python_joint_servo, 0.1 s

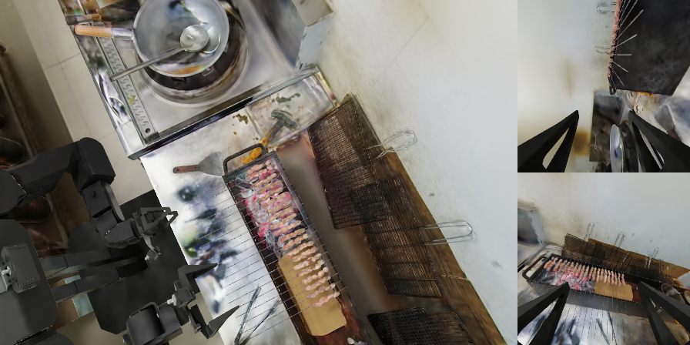R joints -91 55 83 -137 -35 -65 80, 428 -226 534, 94 -2 -33, 8 -95 29, 99. L joints 23 -19 -76 122 -59 -11 -83, 338 12 284, 100 -2 -1, -1 -11 -99, 74. Camera 561 -148 1289, 7 15 -99, 89 -45 -1
right.servo_j([-1.588, 0.952, 1.445, -2.397, -0.604, -1.133, 1.405])
right.gripper.move(0.099)
left.servo_j([0.409, -0.338, -1.318, 2.134, -1.037, -0.188, -1.454])
left.gripper.move(0.074)

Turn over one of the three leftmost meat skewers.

left.servo_j([0.398, -0.310, -1.284, 2.094, -1.066, -0.232, -1.413])
